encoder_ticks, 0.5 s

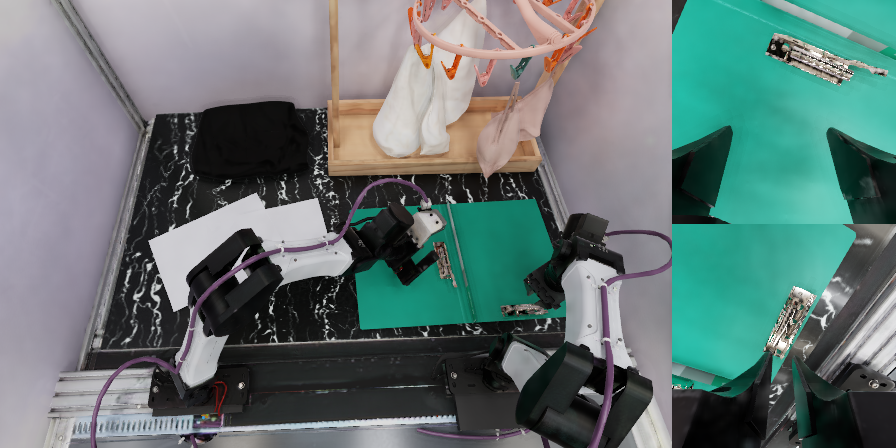R joints -30 61 39 -53 12 32, 145 -410 84, 12 -31 -94, -90 -44 3, 20. L joints -59 119 77 1 6 4, 266 -156 59, 31 -70 -65, -91 -41 1, 91. Camera -104 20 899, 48 -1 -88, -4 -100 -1
1705,2743,2490,1448,2184,2410,20,1379,3403,2928,2059,2114,2091,91

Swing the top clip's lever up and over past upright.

1507,2893,2558,1489,2173,2495,20,1345,3577,3207,2150,2093,2060,91
